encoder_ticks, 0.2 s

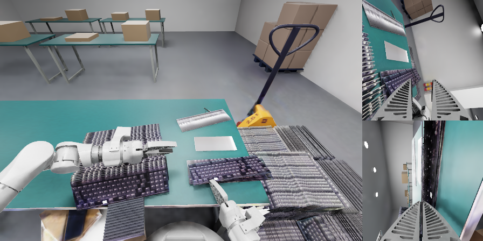R joints -98 -32 -24 -112 104 16 22, 359 -114 47, 93 30 -23, -22 -5 -97, 3. L joints 61 51 -1 -105 -104 60 -18, 422 64 211, 30 -92 -24, -21 -31 93, 49. Base. Camera 59 23 675, 75 0 -66, 1 -100 0
937,1685,1778,768,3236,2231,2294,3,2745,2630,2035,848,866,2732,1840,49,0,0,2048

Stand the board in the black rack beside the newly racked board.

937,1686,1778,768,3236,2231,2294,0,2748,2635,2048,848,819,2717,1876,51,0,0,2048
